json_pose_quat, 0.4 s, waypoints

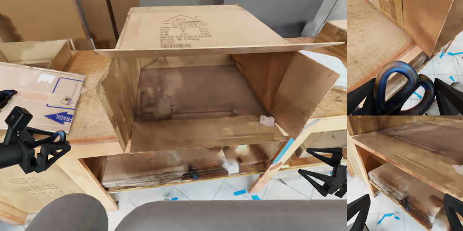R 320 -329 83, 65 74 -21, 75 -66 0, 89. L 347 382 150, 68 -51 -53, -60 -80 0, 70. Base. Camera 64 59 541, 70 1 -71, 0 -100 -1
{"right": {"position": [0.320, -0.329, 0.083], "rotation": [0.259, -0.707, -0.322, -0.575], "gripper": 0.089}, "left": {"position": [0.347, 0.382, 0.150], "rotation": [0.154, 0.830, -0.278, 0.458], "gripper": 0.070}, "base": [0.000, 0.000, 0.000]}

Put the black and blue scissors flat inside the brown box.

{"right": {"position": [0.321, -0.329, 0.083], "rotation": [0.259, -0.706, -0.322, -0.575], "gripper": 0.090}, "left": {"rotation": [0.155, 0.830, -0.278, 0.458], "gripper": 0.065}, "base": [-0.009, -0.014, 0.017]}
